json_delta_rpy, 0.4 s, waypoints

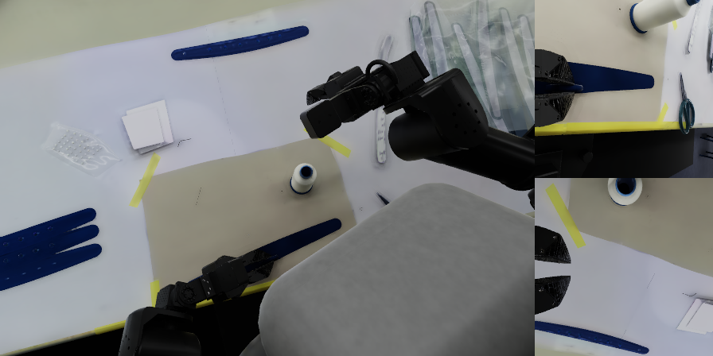R 445 -131 173, 37 25 -90, 88 23 42, 14. L 172 56 13, 7 -74 -66, -100 -9 -1, 9. Camera 155 63 860, 24 -8 -97, -30 -95 0

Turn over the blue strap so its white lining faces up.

{"right": {"position": {"x": -0.1, "y": 0.0, "z": -0.1}}, "left": {"position": {"x": 0.0, "y": 0.0, "z": -0.7}, "grip": 0.00}}
